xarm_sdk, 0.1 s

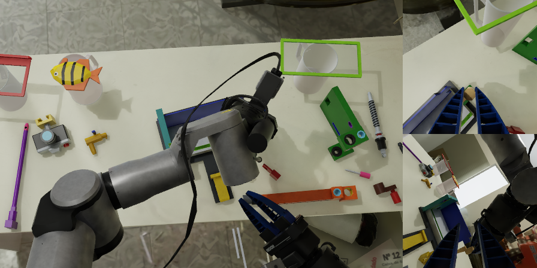R 283 -60 174, 68 73 7, 30 -36 89, 29. L 496 -85 106, 53 -27 -80, -47 -88 -2, 17. Camera 138 31 1125, 28 1 -96, 2 -100 0
right.set_servo_cartesian([283.1, -60.3, 174.0, 85.6, -27.4, 139.3])
right.set_gripper_position(242)
left.set_servo_cartesian([495.9, -84.7, 106.3, -178.7, -36.4, -28.7])
left.set_gripper_position(144)

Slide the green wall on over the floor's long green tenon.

right.set_servo_cartesian([289.5, -75.0, 167.4, 85.8, -30.6, 137.7])
right.set_gripper_position(320)
left.set_servo_cartesian([495.8, -84.7, 106.4, -178.7, -36.4, -28.6])
left.set_gripper_position(20)
